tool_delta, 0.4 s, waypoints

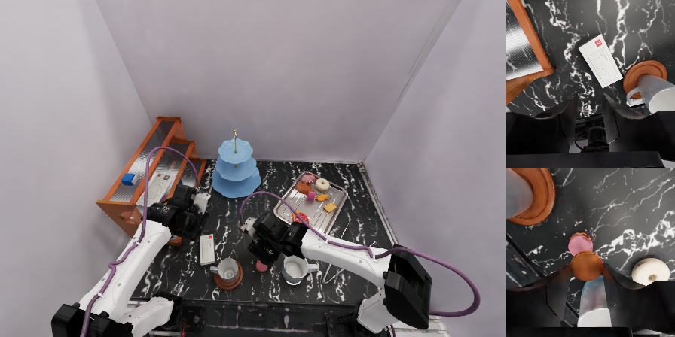R 57 757 267, -38 90 21, 52 2 85, 41. L -198 694 314, 10 92 37, 95 2 -32, 33. Camera 847, 1 74 68, 100 -2 0

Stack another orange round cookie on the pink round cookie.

R496485532498505499459 L503495499498503502501
